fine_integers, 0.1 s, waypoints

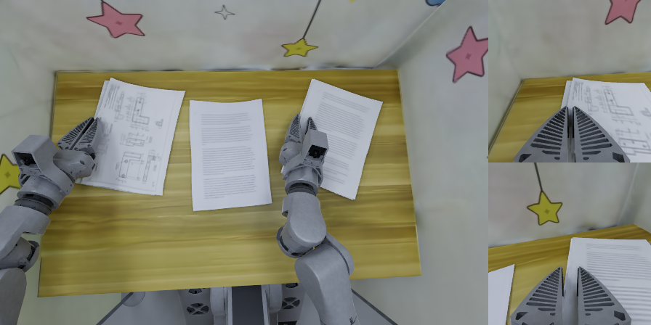R 594 -169 27, 81 -24 -54, -29 -96 -1, 27. L 598 390 36, 84 -9 -54, -10 -99 0, 7. Base. Camera 394 31 637, 14 -5 -99, -4 -100 5
59389,-16947,2679,26147,-3917,14403,2684,59818,39005,3596,27113,-1401,14768,745,0,0,0

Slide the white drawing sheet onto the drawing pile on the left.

59388,-16949,2679,26124,-3987,14385,2800,59726,40517,2748,27097,-1347,14759,0,0,0,1
